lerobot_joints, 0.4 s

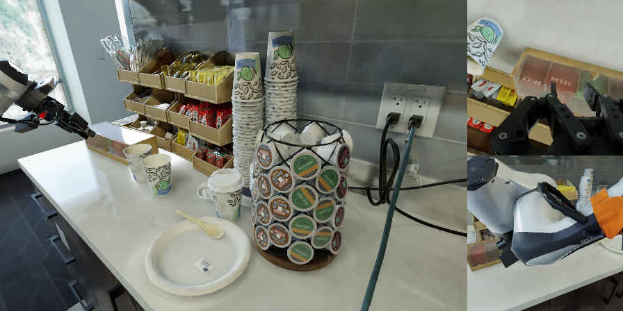R joints 46 41 -21 -83 -32 133 62, 730 288 139, 49 -38 -78, 27 92 -28, 44. Camera 38 -473 453, 86 29 -42, 30 -95 -4
{"j1.pos": 45.6, "j2.pos": 40.9, "j3.pos": -21.0, "j4.pos": -83.3, "j5.pos": -32.4, "j6.pos": 132.8, "j7.pos": 61.9, "grip.pos": 50}

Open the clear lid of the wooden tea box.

{"j1.pos": 49.5, "j2.pos": 52.5, "j3.pos": -24.8, "j4.pos": -73.4, "j5.pos": -37.4, "j6.pos": 132.9, "j7.pos": 70.0, "grip.pos": 50}
